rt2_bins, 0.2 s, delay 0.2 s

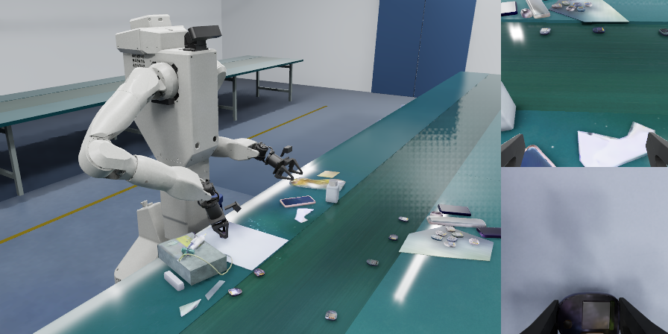R 356 -162 23, 23 25 -94, 75 -66 1, 42. L 445 263 162, 93 3 -38, 4 -100 0, 89. Camera 1376 -1436 904, -54 77 -34, 82 57 0

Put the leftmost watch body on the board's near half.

0 127 128 127 128 129 128 157 128 128 128 128 128 128 3
